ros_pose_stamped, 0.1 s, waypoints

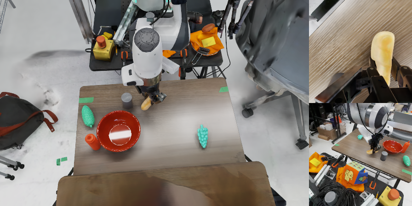R 519 -5 39, 1 1 -100, 60 80 1, 27. Camera 949 9 862, -45 0 -89, 1 100 0
pose: {position: {x: 0.5193, y: -0.0047, z: 0.0393}, orientation: {x: 0.318, y: 0.948, z: 0.005, w: 0.005}}
gripper: {position: 0.0272}

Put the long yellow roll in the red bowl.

pose: {position: {x: 0.5468, y: -0.0201, z: 0.1132}, orientation: {x: 0.317, y: 0.949, z: 0.000, w: 0.000}}
gripper: {position: 0.0001}
